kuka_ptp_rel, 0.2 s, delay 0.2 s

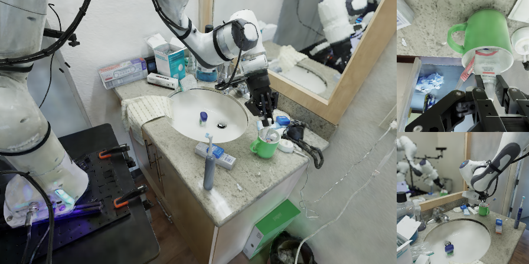R joints 13 32 -18 -102 -39 127 108, 647 -167 133, -2 -64 -77, 100 5 -7, 21. Camera 170 -516 606, 37 61 -70, 87 -50 2

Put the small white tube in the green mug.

PTP_REL {A1 0.00, A2 0.24, A3 -0.02, A4 -0.09, A5 -0.06, A6 0.27, A7 0.20}
GRIP(0.3)
